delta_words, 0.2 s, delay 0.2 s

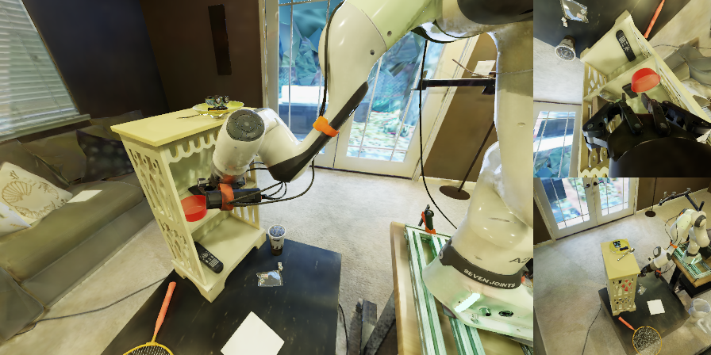R -173 368 525, -38 78 50, -91 -21 -37, 37. Camera 902, -2 52 86, 100 4 0

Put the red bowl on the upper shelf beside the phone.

done
